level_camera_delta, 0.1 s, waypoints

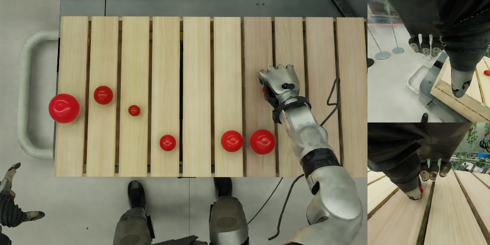R 194 816 179, -1 100 -1, 23 -1 -97, 23, tips -7 -84 134, -9 -122 138, 3 -89 86, 15 -87 85, 32 -94 83. L -307 730 -57, 42 90 8, -47 13 87, 93, tips -9 50 135, -13 165 126, 9 88 86, 22 90 84, 38 96 78. Camera 1105, 1 99 12, 100 -1 0

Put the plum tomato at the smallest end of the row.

R502501499500499500491t501498499i500503499 L501501500500499499500
